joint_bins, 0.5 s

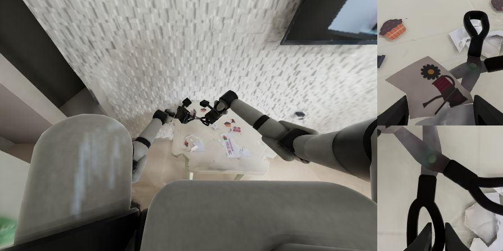R joints -33 20 -36 -91 17 69 -25, 586 -55 72, 28 30 -91, 72 -70 -1, 11. L joints -14 21 -17 -91 1 22 -48, 629 51 80, 43 -74 -52, -87 -49 -3, 52. Torso joints 472. Base. Camera 64 63 581, 69 0 -72, 1 -100 0

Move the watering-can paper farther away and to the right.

106 132 111 151 124 102 100 15 127 128 128 128 128 128 127 141 128 128 128 128
